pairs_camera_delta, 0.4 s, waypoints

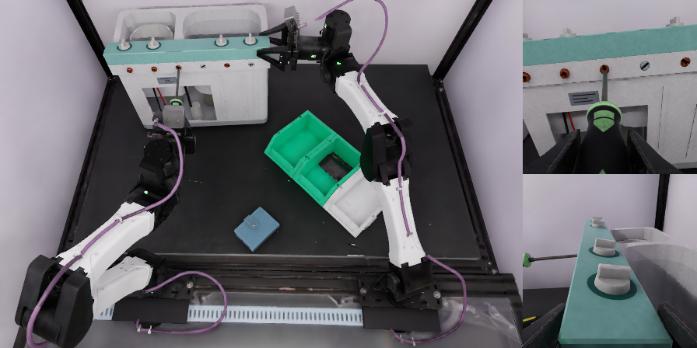R 4 -325 905, -100 -8 2, 8 -87 48, 57. L -203 -139 851, -4 -86 51, 99 2 12, 31. Camera 955, -1 -47 -88

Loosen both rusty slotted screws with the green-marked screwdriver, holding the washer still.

R: position x=+1 y=-1 z=+0 rotation rx=-0.2 ry=+0.4 rz=+0.7 grip=-6 | L: position x=-1 y=+2 z=+4 rotation rx=-4.0 ry=-46.1 rz=+23.7 grip=-11
